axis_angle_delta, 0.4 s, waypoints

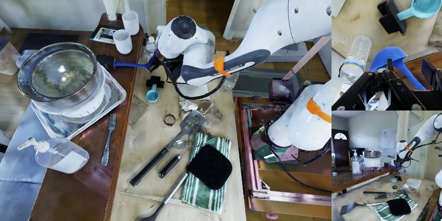R 577 -239 220, 32 -34 -88, 57 82 -10, 48. Camera 475 308 862, 4 -45 -89, -100 -9 0

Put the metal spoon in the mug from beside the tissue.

position: -4.1 8.4 -3.8; rotation: 0.14 0.40 0.91 14.1; gripper: 4.8
